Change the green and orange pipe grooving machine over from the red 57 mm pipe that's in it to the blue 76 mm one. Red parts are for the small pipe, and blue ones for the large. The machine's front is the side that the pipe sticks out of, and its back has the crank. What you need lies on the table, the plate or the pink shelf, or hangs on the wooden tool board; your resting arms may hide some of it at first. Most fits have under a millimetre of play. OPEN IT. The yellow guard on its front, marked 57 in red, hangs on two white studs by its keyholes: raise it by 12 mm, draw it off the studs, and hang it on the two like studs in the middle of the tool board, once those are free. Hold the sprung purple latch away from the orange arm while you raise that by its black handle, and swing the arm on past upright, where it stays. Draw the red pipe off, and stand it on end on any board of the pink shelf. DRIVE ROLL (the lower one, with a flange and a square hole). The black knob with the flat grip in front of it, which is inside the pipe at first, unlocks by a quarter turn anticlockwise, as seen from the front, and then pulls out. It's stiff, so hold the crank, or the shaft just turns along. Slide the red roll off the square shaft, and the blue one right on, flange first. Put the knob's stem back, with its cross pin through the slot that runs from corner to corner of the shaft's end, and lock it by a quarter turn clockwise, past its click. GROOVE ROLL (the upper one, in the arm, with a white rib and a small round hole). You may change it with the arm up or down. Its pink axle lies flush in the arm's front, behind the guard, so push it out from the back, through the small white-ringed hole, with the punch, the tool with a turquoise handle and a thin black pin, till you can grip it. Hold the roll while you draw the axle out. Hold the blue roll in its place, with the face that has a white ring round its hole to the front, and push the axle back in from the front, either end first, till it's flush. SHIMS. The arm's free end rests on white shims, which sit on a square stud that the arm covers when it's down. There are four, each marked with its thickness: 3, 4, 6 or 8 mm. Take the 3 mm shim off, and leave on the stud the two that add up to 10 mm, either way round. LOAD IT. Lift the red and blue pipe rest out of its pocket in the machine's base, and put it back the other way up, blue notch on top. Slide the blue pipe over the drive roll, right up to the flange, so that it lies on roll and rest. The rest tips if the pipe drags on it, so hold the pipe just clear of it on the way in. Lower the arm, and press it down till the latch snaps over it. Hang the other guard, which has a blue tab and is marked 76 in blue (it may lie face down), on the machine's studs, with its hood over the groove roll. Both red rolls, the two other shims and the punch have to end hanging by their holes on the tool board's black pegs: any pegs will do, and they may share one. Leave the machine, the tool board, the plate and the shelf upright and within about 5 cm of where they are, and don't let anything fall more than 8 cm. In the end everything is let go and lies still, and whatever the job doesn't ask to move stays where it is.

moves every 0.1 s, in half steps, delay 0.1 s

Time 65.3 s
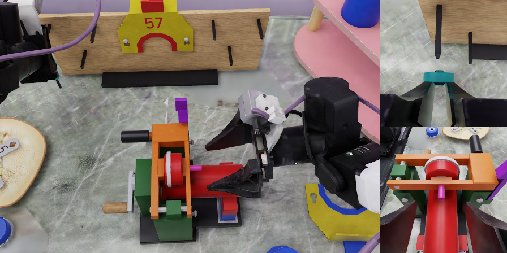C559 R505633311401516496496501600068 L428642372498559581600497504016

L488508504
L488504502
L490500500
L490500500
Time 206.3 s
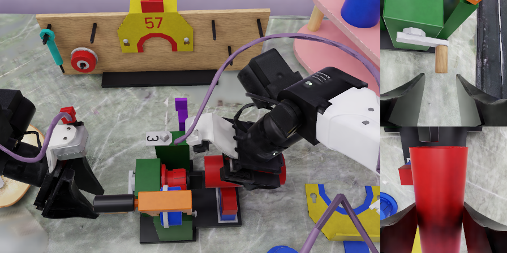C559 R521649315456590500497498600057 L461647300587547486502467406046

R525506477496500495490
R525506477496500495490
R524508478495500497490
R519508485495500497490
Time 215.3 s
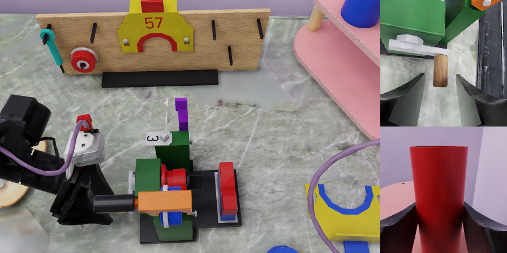C559 R613567363501455589600500499057 L466651298587548487506464407046

L511498504
L508498504
L510498502
L508498504506502498500
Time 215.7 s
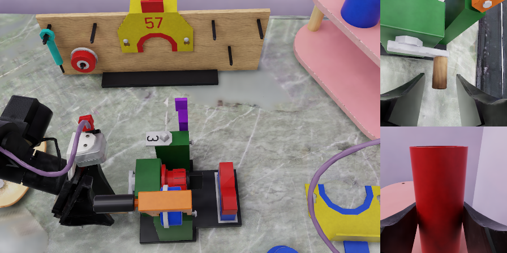C559 R613567363501455589600500499057 L467651298587548487506464407046

L507498502
L504498502
hold
hold
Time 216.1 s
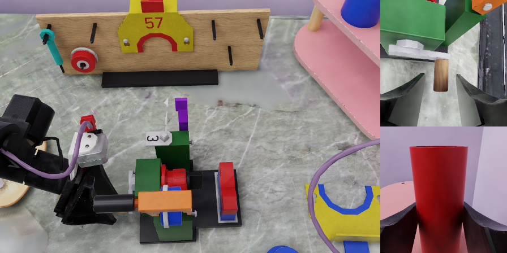C559 R613567363501455589600500499057 L468651299587548487505466406046

hold
hold
hold
hold
L502500499499500498463
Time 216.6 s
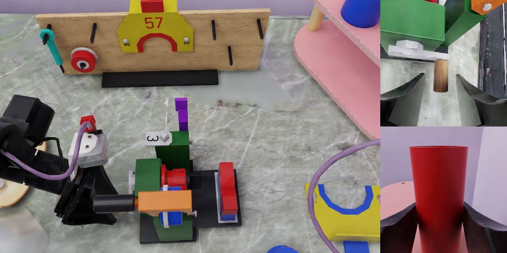C559 R613567363501455589600500499057 L468651299587548487505466406046

L502500499499502498463
L500500500499500498474
L500500500499500498491
L500500500499500498491
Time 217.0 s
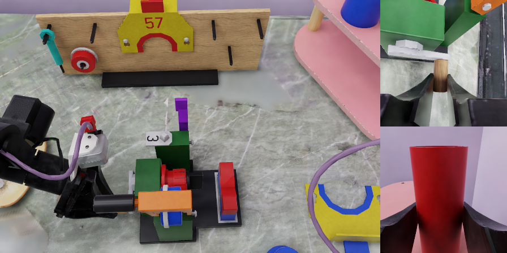C559 R613567363501455589600500499057 L468651299587548487505466406019

L500500500499500498491
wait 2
L500494500
L500488500
L502488499
L501488502
L501488502
L501488502
L501488502
L501488502
L501488502
L501488502
L501490502
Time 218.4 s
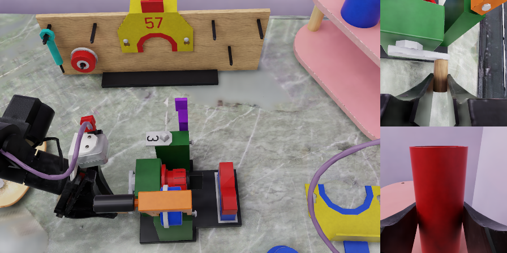C559 R613567363501455589600500499057 L468651299587548487505466406019

L501492502
L501494502
L501496502
hold
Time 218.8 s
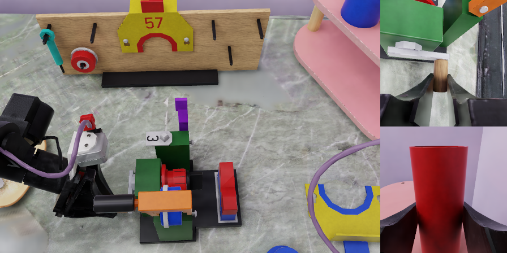C559 R613567363501455589600500499057 L468650299587548487505466406019

hold
hold
R498500501501500502526
R498500501501500502526
R498500501501500502522
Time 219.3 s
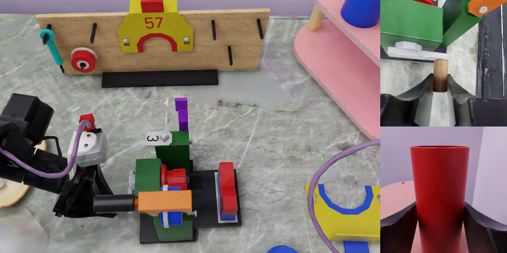C559 R613567363501455589600500499069 L468650299587548487505466406019

hold
hold
R500496500
R500496500
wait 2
R501482502498500501500
R503466503495500504500
R503448503495500504500
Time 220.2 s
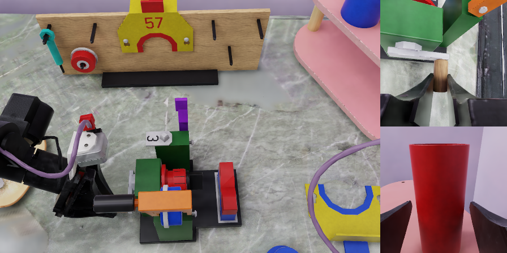C559 R613568363501456590600501499081 L468650299587548487505466406019

R501426502
R499416498498500501500
R497416497
R499422498
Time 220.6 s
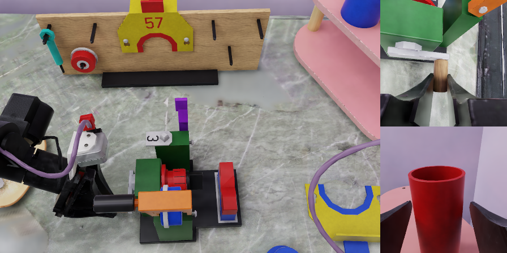C559 R613560364501457590600501499081 L468650299587548487505466406019

R501428502
R499426498
R499422496
R482436481488490502500
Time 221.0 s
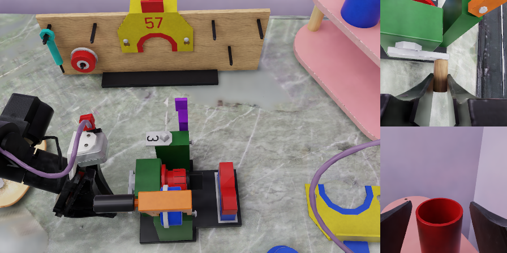C559 R613548363501456590600501499081 L468650299587548487505466406019

R465452466483478501500
R448490452474468503500
R439510434470464501500
R436516431474464500500
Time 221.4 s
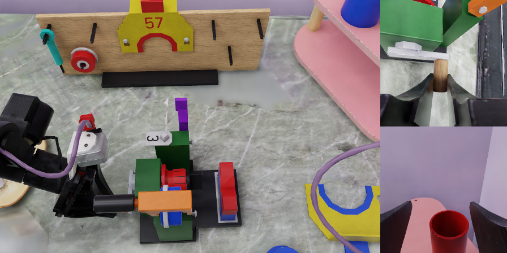C559 R609541359494461592600502507081 L468650299587548487505466406019

R431528430473464499500
R433548436470462498500
R445558452469466500500
R444564456467466501500
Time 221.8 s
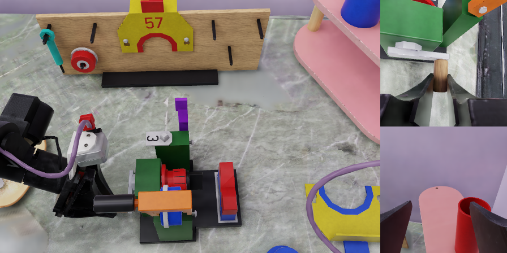C559 R601540348481468593598500520081 L468650299587547487505466406019

R440566454468464502500
R441562455471468503500
R441560455473468501500
R445554460474470500500
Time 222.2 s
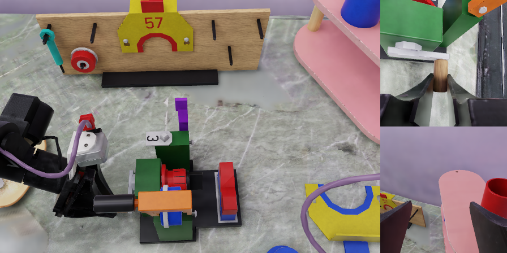C559 R591548340465480592593503536081 L468650299587547487505466406019

R450554466474472500500
R459552471477474500500
R472544481482480499500
R475538484486484499500
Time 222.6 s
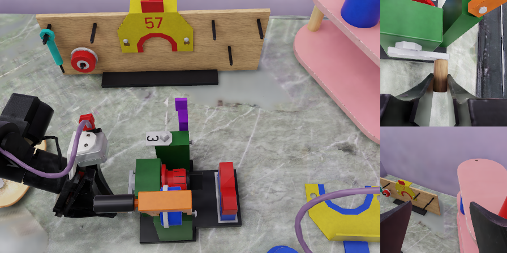C559 R584552335455488588588507547081 L468650299587547487505466406019

R479532486489486499500
R477528485490488498500
R479524486490488498500
R480522488492490496500
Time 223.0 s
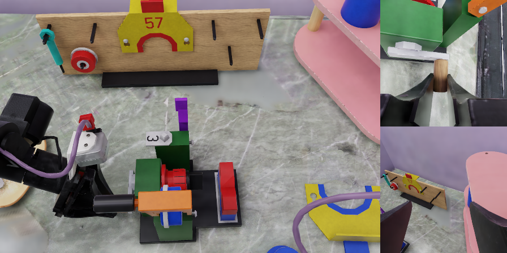C559 R582555333451491586586509550081 L468650299587547487505466406019

R481522489492490499500
R480522488492488499500
R481518489493490498500
R485518494493490498500
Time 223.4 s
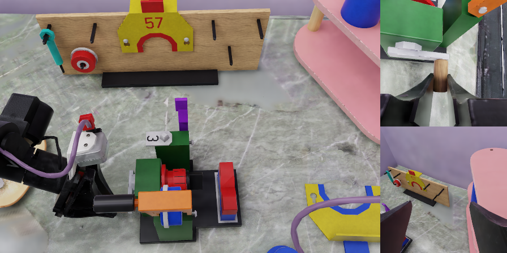C559 R580556331448493585585510552081 L468650299587547487505466406019

R487516497494492499500
R490512500496494498500
R492512499497494500500
R492510499497494500500
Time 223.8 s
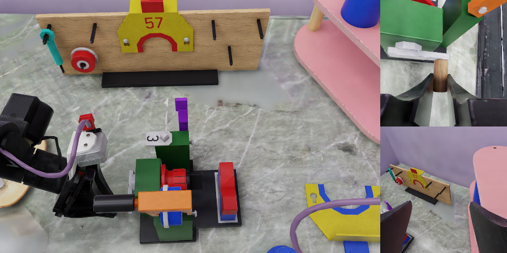C559 R579557331447494585584510553081 L468650299587547487505466406019

R494508499
R496506501
R498506501
R500504503
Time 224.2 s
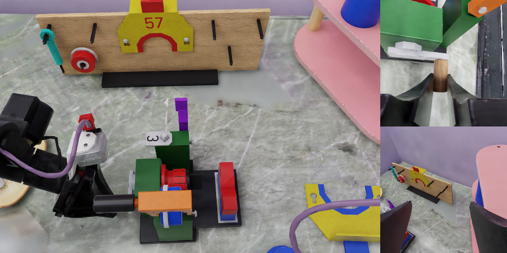C559 R578558330445495583583510555081 L468650299587547487505466406019

R503502503
R503502503
R503502503
R503502503
R503502503
R503502503
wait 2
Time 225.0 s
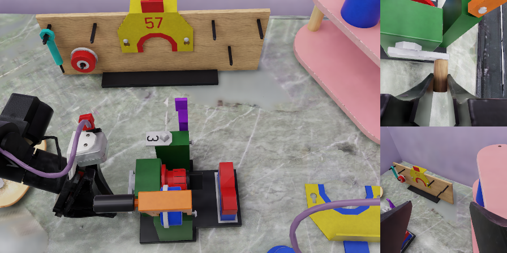C559 R578558330445495583583510555081 L468650299587547487505466406019

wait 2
R482522487493492501500
R463542473487484500500
R446560462480476501500
R450546461485478497500
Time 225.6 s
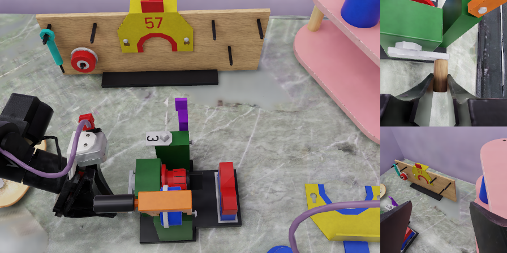C559 R576562330442498582581514557081 L468650299587547487505466406019

R445546457483474495500
R441552455479470496500
R445546460479470496500
R442546460481468495500
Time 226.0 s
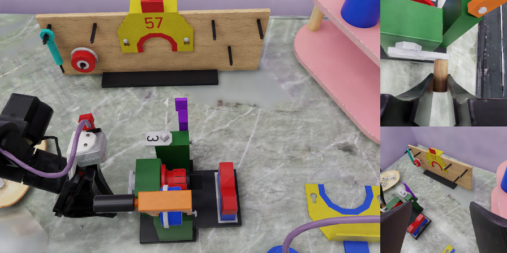C559 R570570326435505576575519563081 L468650299587547487505466406019

R440550461482468497500
R443548461483470498500
R441552462483470498500
R441554465483472498500
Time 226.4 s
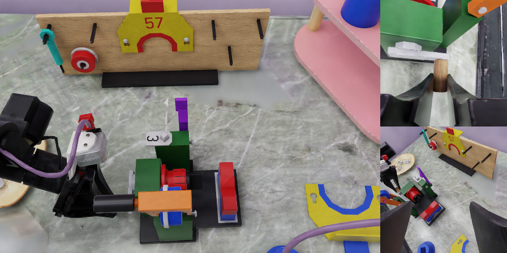C559 R561579322425515564566527570081 L468650299587547487505466406019

R445552470485472497500
R443560474485472497500
R442566480485472494500
R449560485486476496500
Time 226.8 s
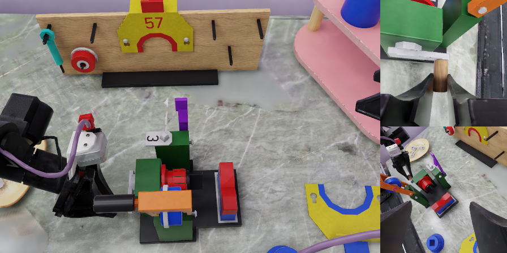C559 R551588318416522549554533578081 L468650299587547487505466406019

R448556483487474497500
R447556486489474499500
R446556484490474500500
R443560487488472502500
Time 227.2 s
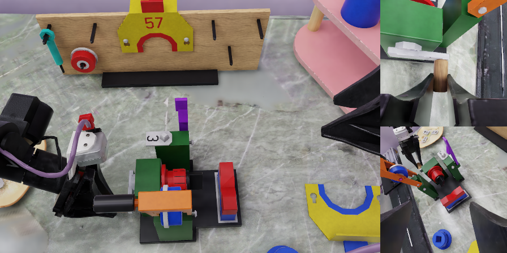C559 R542598315410527534543540581081 L468650299587547487505466406019

R444556491491472502500
R444554494494472502500
R442558495494472502500
R441558497494472502500
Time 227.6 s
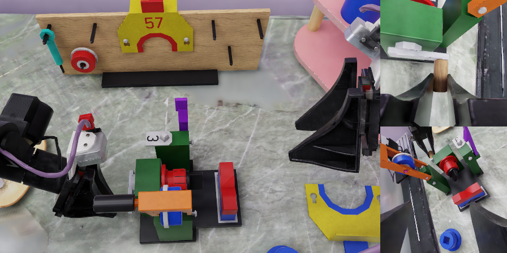C559 R534608312406529519531548582081 L468650299587547487505466406019

R443554500495472504500
R442556501494472505500
R443558500491472505500
R441556497491472508500
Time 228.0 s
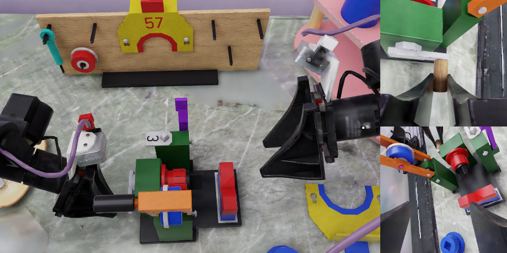C559 R525619311405531502520555581081 L468650299587547487505466406019

R441558497491472508500
R442556501489472509500
R443552502490474510500
R449546507490476510500
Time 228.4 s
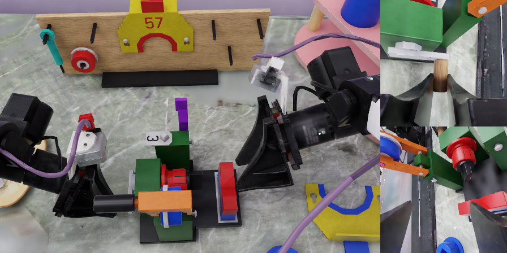C559 R515634309407533483509565576081 L468650299587547487505466406019

R456526515494482512500
R464510519499486514500
R473496514499490514500
R476492512499492514500
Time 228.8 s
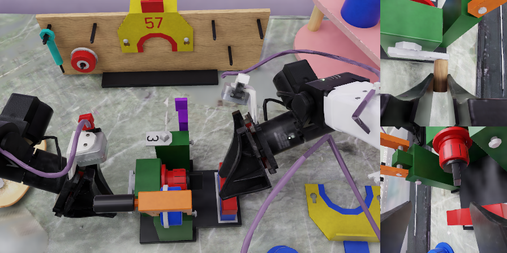C559 R510644310409533473504570572081 L468650299587547487505466406019

R477488513500494513500
R480488514497494513500
R483492514499496511500
R486496514499496508500
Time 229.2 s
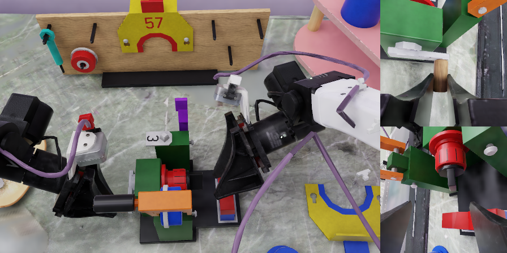C559 R507646310410530470501571570081 L468650299587547487505466406019

R489504514502496506500
R488510517503496503500
R490514516
R493514516506498501500
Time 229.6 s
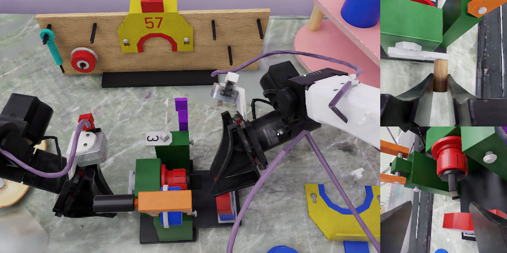C559 R506645311409527468498574568081 L468650299587547487505466406019

R497516515507498499500
R497518515509498498500
R499518514509498498500
R499518514510498497500
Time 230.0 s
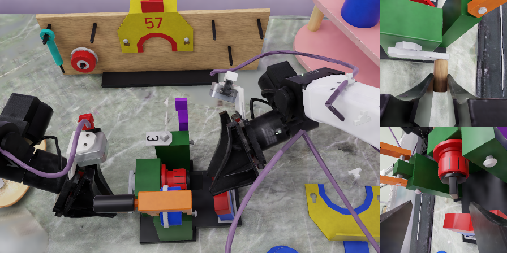C559 R505645311409525467497575566081 L468650299587547487505466406019

R499518514510498497500
R499518514510498497500
R500518516510498497500
R507516515509500495500
R514516517507500497500
R518514519507500497500
R521514519507500497500
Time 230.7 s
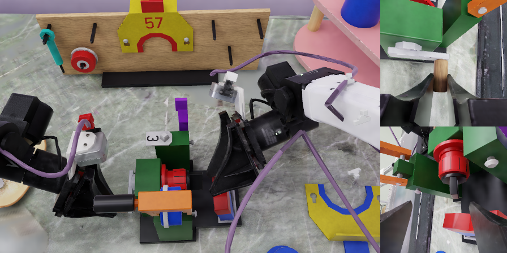C559 R505645311409525467496574567081 L468650299587547487505466406019

R521512516507500497500
R524510517509502495500
R524506517506502495500
R522502518506502495500
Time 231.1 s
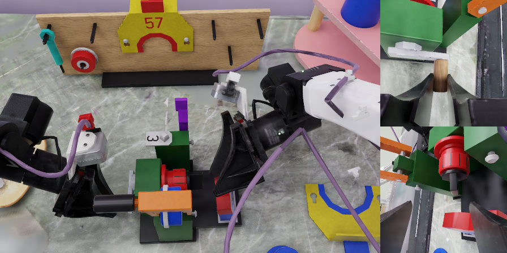C559 R507645311409525466495574567081 L468650299587547487505466406019

R519492518507502497500
R514480517507502499500
R510476515506502501500
R508474517
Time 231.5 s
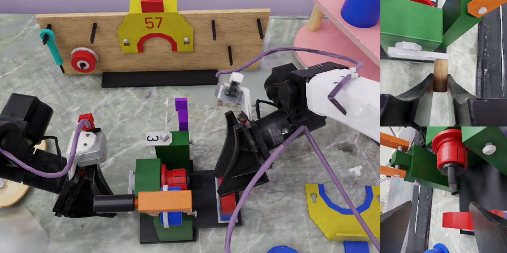C559 R509645311410528466497573568081 L468650299587547487505466406019

R507474515
R507476515
R506478513
R504478515
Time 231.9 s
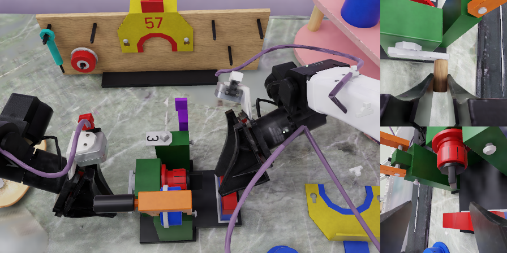C559 R509645311410529466497572569081 L468650299587547487505466406019

R504478515
R503478513
R502484509
R500488503
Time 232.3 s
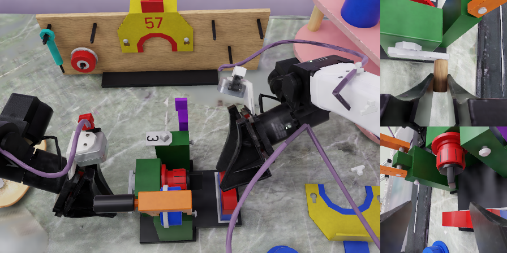C559 R510643313410529468498572570081 L468650299587547487505466406019

R499492498
R499494498
R497494500
R497494500
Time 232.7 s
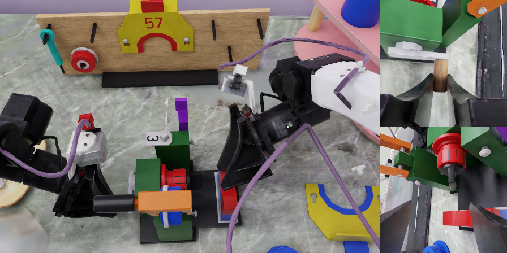C559 R510643313410529467498572570081 L468650299587547487505466406019

R497494500
R497494500
R497496500
hold
hold
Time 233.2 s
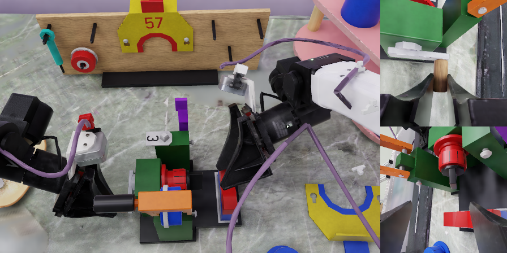C559 R510643313410528468497572569081 L468650299587547487505466406019

hold
hold
R500500500502500499460
R500500500502500499460
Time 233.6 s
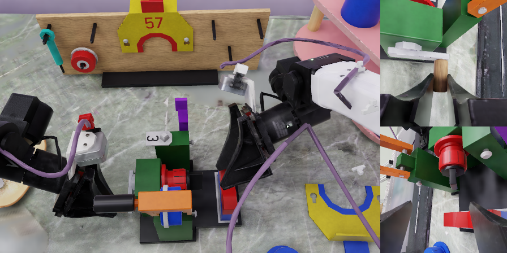C559 R510642313409527468497572570076 L468650299587547487505466406019

R500500500502500499460
R502500499500500500481
R502502499499500498485
R500504497499500498494
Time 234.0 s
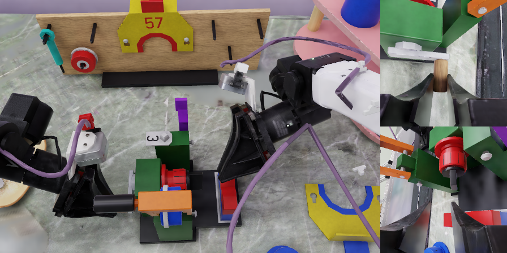C559 R510642313409527468497571570030 L468650299587547487505466406019

R500504497
R500504497
R500504497
R502504496
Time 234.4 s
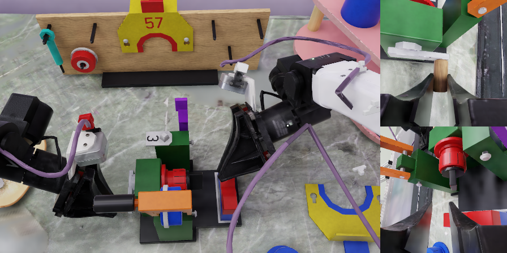C559 R510642313409527468497571570024 L468650299587547487505466406019

R502502496
R486510501502500499500
R472518507506500501500
R464528506
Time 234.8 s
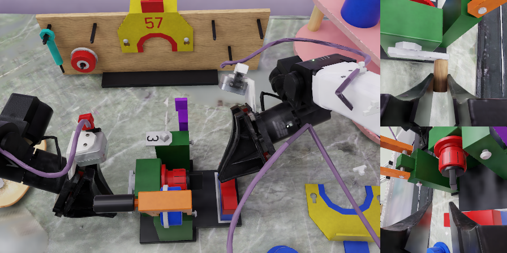C559 R509643313409527469498572569024 L468650299587547487505466406019

R458532505504500499500
R468526505
R469520507
R475518507503502497500
